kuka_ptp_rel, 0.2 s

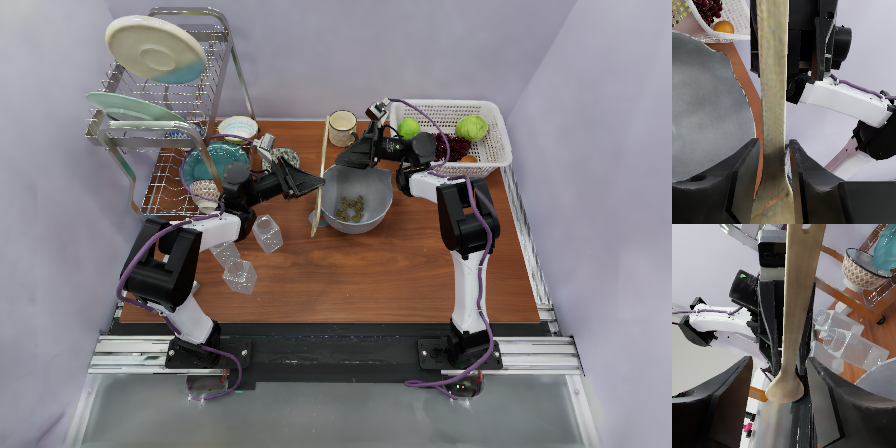R joints 15 128 83 76 -71 93, 416 -13 258, 2 99 16, 44 14 -89, 45. L joints -17 97 46 53 44 -65, 365 42 230, 48 -88 3, -40 -19 90, 23. Camera -160 5 965, 48 -1 -88, 0 -100 1

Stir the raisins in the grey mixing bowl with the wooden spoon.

R: GRIP(44.6)
L: PTP_REL {A1 0.03, A2 0.26, A3 0.29, A4 0.16, A5 0.23, A6 -0.05}
L: GRIP(0.0)
